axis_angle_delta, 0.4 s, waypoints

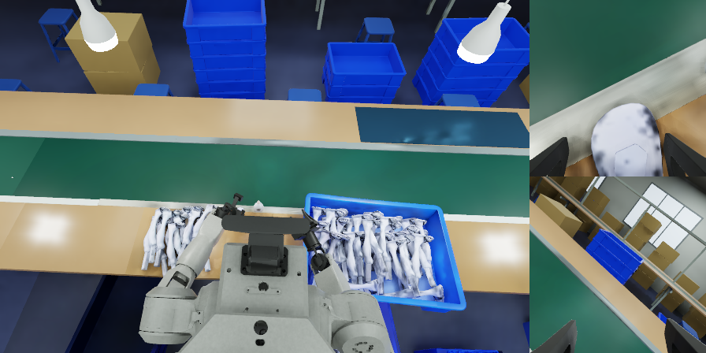R 454 -128 311, 89 44 9, 30 -74 60, 61. L 606 163 15, 51 -26 -82, -46 -89 0, 67. Camera -98 -6 1460, 54 2 -84, 4 -100 0

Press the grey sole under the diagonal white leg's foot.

right position: 0.0 0.0 0.0; rotation: -0.75 -0.66 0.06 0.9; gripper: 6.2
left position: 0.0 -0.4 -0.4; rotation: -0.54 0.15 -0.83 0.5; gripper: 6.7
